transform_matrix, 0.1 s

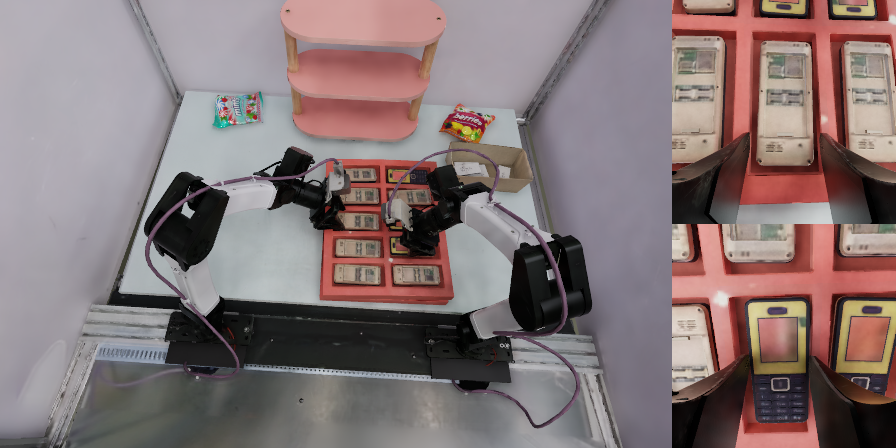R 228 -166 70, -1 53 -85, 100 1 0, 48. L 292 10 77, 0 -88 -48, -100 -4 8, 56. Camera -199 10 946, 47 1 -88, 6 -100 2
right matrix: -0.010 1.000 -0.011 0.228 0.848 0.014 0.530 -0.166 0.530 -0.004 -0.848 0.070; gripper: 0.048
left matrix: 0.092 -0.996 -0.001 0.292 -0.476 -0.043 -0.878 0.010 0.874 0.082 -0.478 0.077; gripper: 0.056

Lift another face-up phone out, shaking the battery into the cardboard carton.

right matrix: -0.011 1.000 -0.027 0.225 0.856 0.023 0.516 -0.167 0.517 -0.017 -0.856 0.047; gripper: 0.005
left matrix: 0.036 -0.998 0.042 0.294 -0.437 -0.053 -0.898 0.011 0.899 0.015 -0.438 0.113; gripper: 0.059
